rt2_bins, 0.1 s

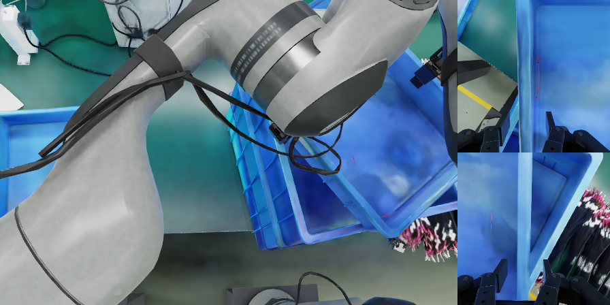R 459 -476 572, 0 0 -100, 59 -81 0, 48. L 357 -220 570, 0 0 -100, 59 -81 0, 48. Camera 142 -46 1167, 28 -10 -96, -4 -100 9

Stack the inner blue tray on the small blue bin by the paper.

0 128 128 128 128 128 128 115 128 128 128 128 128 128 116
